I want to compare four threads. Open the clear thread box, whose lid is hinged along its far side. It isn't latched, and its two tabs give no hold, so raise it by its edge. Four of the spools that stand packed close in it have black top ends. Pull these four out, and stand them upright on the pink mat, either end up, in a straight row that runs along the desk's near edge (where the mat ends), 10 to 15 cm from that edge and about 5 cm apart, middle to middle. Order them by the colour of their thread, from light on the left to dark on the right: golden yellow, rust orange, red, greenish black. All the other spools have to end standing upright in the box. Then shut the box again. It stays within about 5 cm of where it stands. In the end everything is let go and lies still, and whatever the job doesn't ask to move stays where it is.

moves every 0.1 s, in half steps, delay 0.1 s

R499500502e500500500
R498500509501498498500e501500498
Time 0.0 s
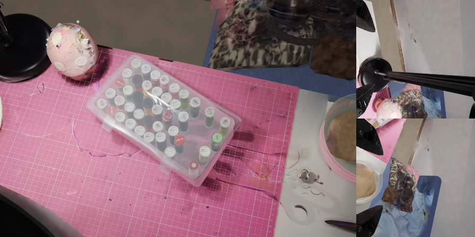C567 R579654321487557581599499516093e522650230 L388659361537559572589500454092e372648244

R496498520500496494500e505498496
R492500529501496489500e508498493
R487500539502494487500e509496489
R478500546502490485500e513496488
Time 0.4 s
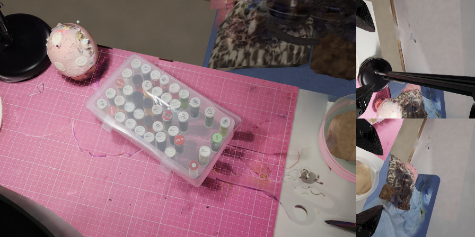C567 R578654326489556582598493518093e523650230 L388659361537559572589500454092e372648244

R470498555503488482500e516494489
R462500561506488484500e517494487
R450502565506488484500e518492484
R440504566507486483500e520492482
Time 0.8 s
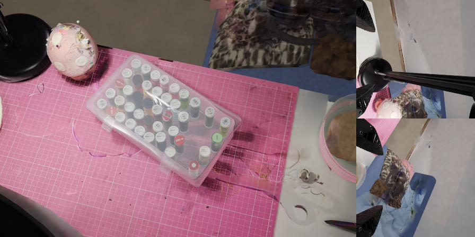C567 R573653338490555583595481524093e527649227 L388659361537559572589500454092e372648244

R424504568510484484500e520490482
R415510565509484487500e521490481
R401514561509484489500e521488481
R391518553512484492500e520488477
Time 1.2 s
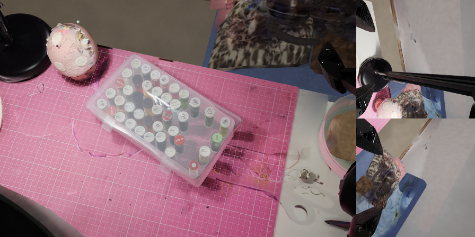C567 R559653352489549586590468530093e531647224 L388659361537559572589500454092e372648244

R379522542511484497500e520486475
R373530530508486500500e522486477
R367534517507488504500e522484477
R363540503506488507500e522482475
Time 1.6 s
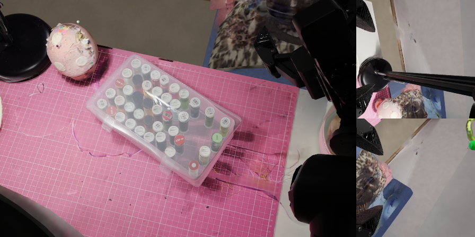C567 R536656361482541589586463534093e535644219 L388659361537559572589500454092e372648244

R367544488505490509500e522482475
R371548474502494514500e521482473
R377554457498496515500e519480473
R385558444494498516500e520480475
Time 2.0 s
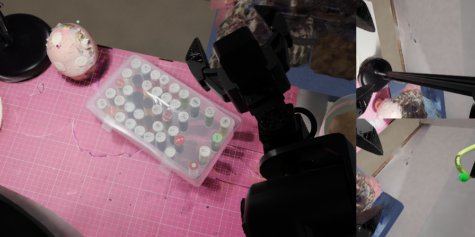C567 R511664359476536590588468536093e540640215 L388659361537559572589500454092e372648244

R395560435491502517500e520478475
R407562426488504516500e520478477
R417562416486506517500e518478478
R429564409484508515500e518478478
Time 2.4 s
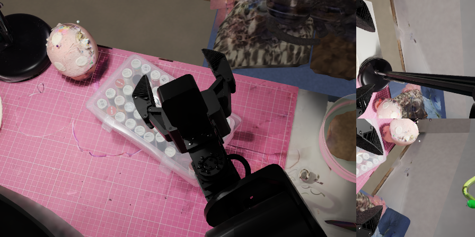C567 R493675346475537589592480534093e544636210 L388659361537559572589500454092e372648244

R438562406481510512500e517478480
R449560405478510511500e516480483
R457554404480510510500e516480483
R469550405479510508500e514480483
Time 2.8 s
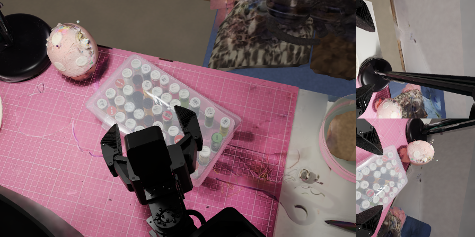C567 R483687329480546586596492527093e547632207 L388659361537559572589500454092e372648244

R475548409479508506500e512482486
R482540420482508503500e511484488
R485532429484506503500e510486491
R489526441486504502500e508488491
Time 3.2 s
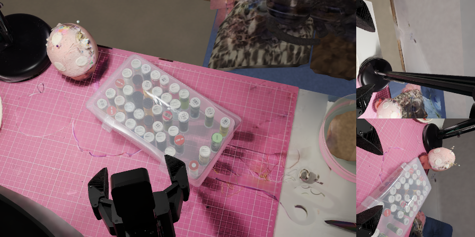C567 R479696312484557581598498521093e549629204 L388659361537559572589500454092e372648244

R494516458490504501500e505492494
R496510474494504500500e503496497
R497504489e502498499
R496500495
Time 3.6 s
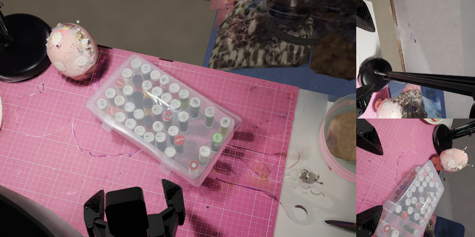C567 R478699305486562577598500518093e550627203 L388659361537559572589500454092e372648244

hold
hold
hold
R501506510509508502460
R502512520519514501460
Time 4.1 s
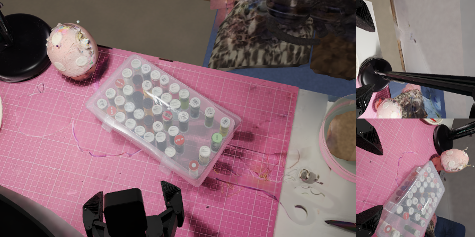C567 R478699305487560579599500517091e549628203 L388659361537559572589500454092e372648244

R500526515518518499460
R500528513516518499460
R498524515516518499460
R501522516518518499460
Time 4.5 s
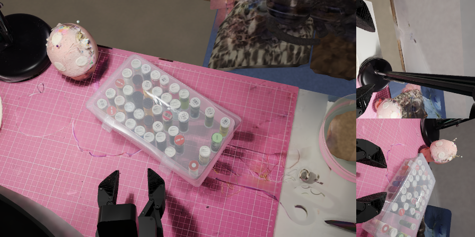C567 R479701310497548588600498504040e540633201 L388659361537559572589500454092e372648244

R500518521518520499467
R500522521518520499481
R498516521518518499495
R502518520518518499500
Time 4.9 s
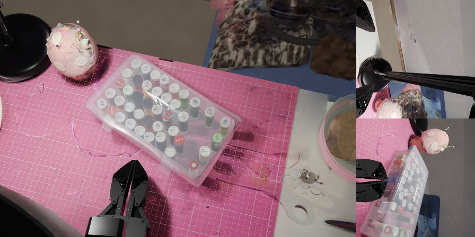C567 R479703315511534593599498489000e527640202 L388659361537559572589500454092e372648244

R501512523518518499500
R500514521518518499500
R504510520510510499500
R510510518
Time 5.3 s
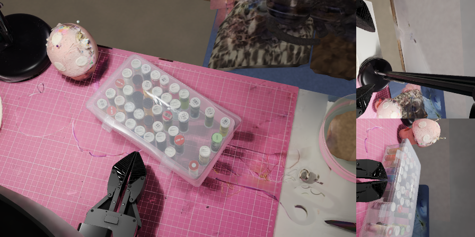C567 R479705319522521595597501477000e516645208 L388659361537559572589500454092e372648244

R513502515
R512500513e514504519
R507500510e514504519
R503498510
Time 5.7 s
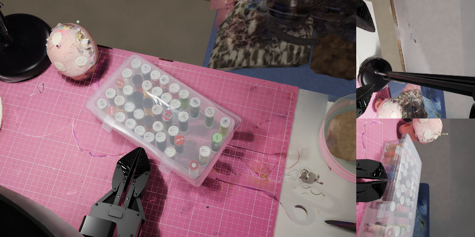C567 R481706321523521595597500476000e517646210 L388659361537559572589500454092e372648244

R499498504
R501496502
R501492502
R501490502
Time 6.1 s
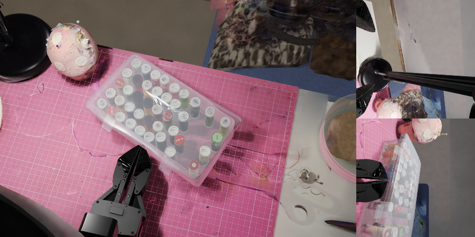C567 R481705322523521595597500477000e518647211 L388659361537559572589500454092e372648244

R502488499
R502486499
R502482499e515498502
R502480499e517498501
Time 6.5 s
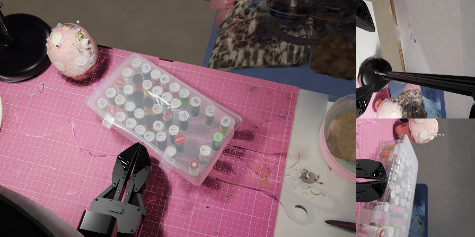C567 R482703322523521595597500477000e519646210 L388659361537559572589500454092e372648244

R501474504
R502472508
R503482503
R505482503
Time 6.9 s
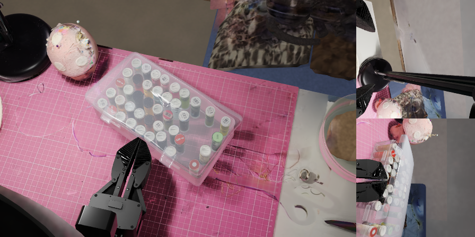C567 R482698323522521595597500477000e522645210 L388659361537559572589500454092e372648244

R508478506
R509470508
R508476506
R508478506498500501500
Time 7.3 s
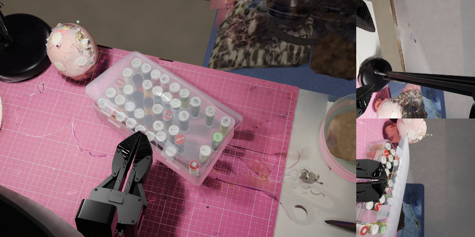C567 R482693324522521595597500477000e525644209 L388659361537559572589500454092e372648244

R509478508494496502500
R510472512492494502500
R512470511492496502500
R509472510494496502500
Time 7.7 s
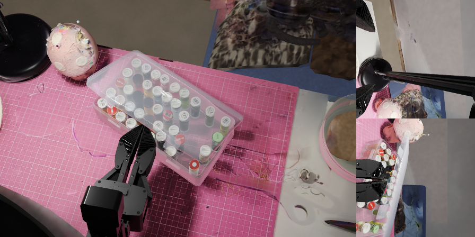C567 R484689326519526595598500480000e529642208 L388659361537559572589500454092e372648244

R510474512494496502500
R512476513494496502500
R513472517494496502500
R513472517494494500500
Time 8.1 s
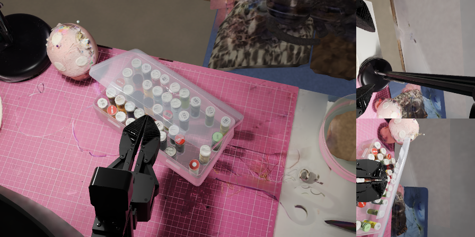C567 R485685328516531594599500483000e534640208 L388659361537559572589500454092e372648244

R514468519494494502500
R511476516
R511478517496498501500
R514482519492494500500
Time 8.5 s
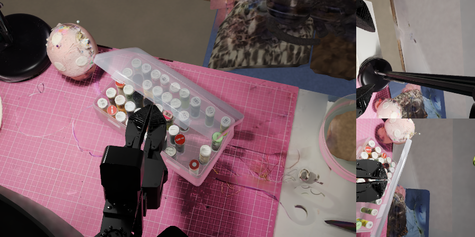C567 R487681330513536592599500487000e539638209 L388659361537559572589500454092e372648244

R518472524494494500500
R520472523496496499500
R518474524494496502500
R514480519
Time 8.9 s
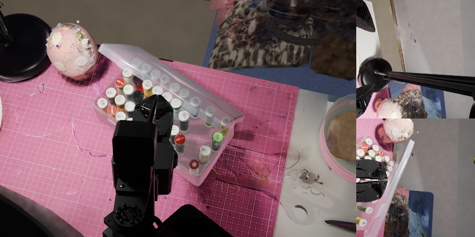C567 R490678333508542590600500491000e543637212 L388659361537559572589500454092e372648244

R515478523498496501500
R515486521494494500500
R523480527494496500500
R521478527494496500500
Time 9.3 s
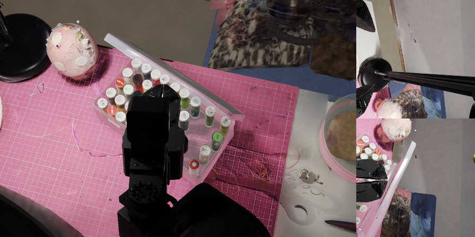C567 R492675337505547588600500494000e546636215 L388659361537559572589500454092e372648244

R521478527496496499500
R515482523498496499500
R517486522496496499500
R518488526494496500500
